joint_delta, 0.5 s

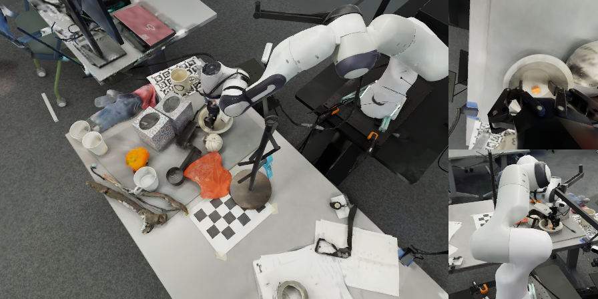R joints -23 58 -21 -79 24 132 28, 559 -449 21, -2 2 -100, 98 22 -1, 69. Camera 1023 101 1128, -31 -34 -89, -73 68 0

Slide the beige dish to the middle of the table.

R499500502497501515503499
